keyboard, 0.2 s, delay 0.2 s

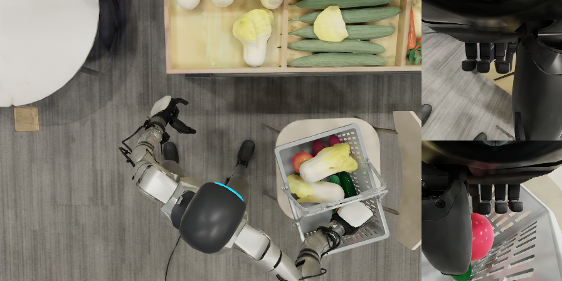R 428 1432 -344, 9 100 2, 66 -8 75, 70, tips -60 64 185, -65 149 191, -53 90 120, -71 98 115, -89 105 108. L -115 1577 -19, 79 61 -7, 26 -43 -86, 107, tips -27 -42 191, -29 -165 198, -30 -90 129, -51 -94 125, -70 -101 123. Camera 1731, -2 100 -7, 100 2 0

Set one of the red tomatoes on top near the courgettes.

R> d1 f1 x46
